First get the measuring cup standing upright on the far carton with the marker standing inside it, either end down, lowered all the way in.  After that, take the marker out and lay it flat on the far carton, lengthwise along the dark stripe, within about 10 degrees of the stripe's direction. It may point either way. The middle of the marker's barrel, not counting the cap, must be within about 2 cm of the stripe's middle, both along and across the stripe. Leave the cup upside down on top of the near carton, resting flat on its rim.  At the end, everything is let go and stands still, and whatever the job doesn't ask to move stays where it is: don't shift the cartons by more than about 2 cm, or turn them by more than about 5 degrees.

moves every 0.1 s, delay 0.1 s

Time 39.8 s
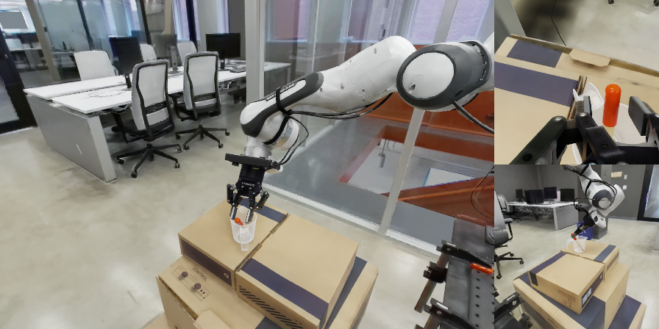C528 R490630401474571435407501538040e587527374

R498495499
R500498499
R501500498
R501500498
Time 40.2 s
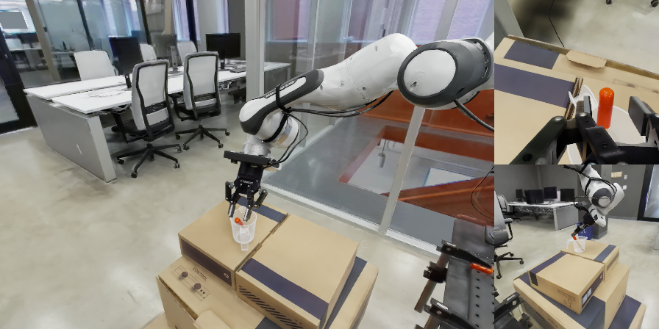C528 R489628402473572435408500538040e587526374

R502498499499500500535
R502496502499500500535
R503490505499500500533
R503486507499500500524
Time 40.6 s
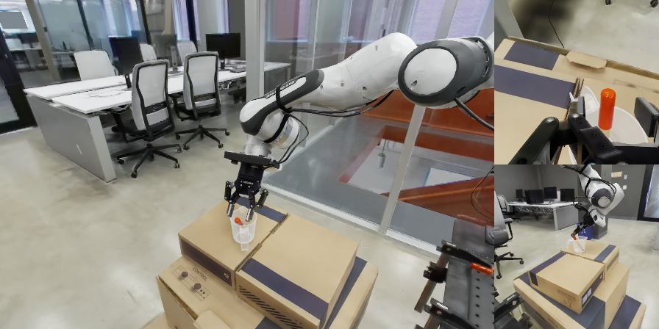C528 R489628401473571435408500539056e587525374

R504482508499500500515
R505480507498499500506
R506483504
R506486502
